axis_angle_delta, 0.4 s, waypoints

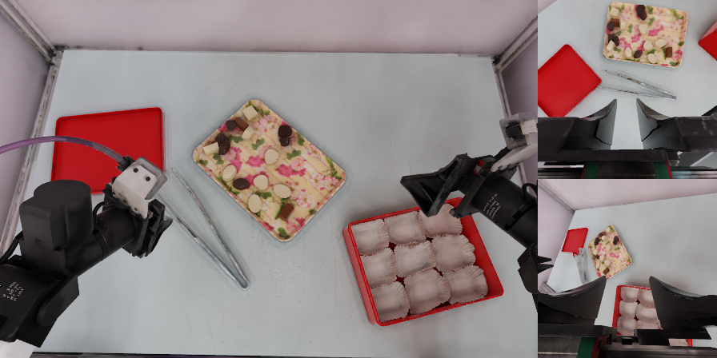R 360 -254 216, 77 46 -43, 31 -87 -38, 84. L 298 192 166, 63 -42 -66, -55 -83 0, 36. Camera 161 0 750, 33 1 -94, 2 -100 0

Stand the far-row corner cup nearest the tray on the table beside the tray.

right position: -1.4 -0.4 -1.3; rotation: -0.12 0.92 -0.36 2.4; gripper: 3.0
left position: 5.4 -5.4 -1.0; rotation: -0.06 -0.08 1.00 12.5; gripper: 3.5
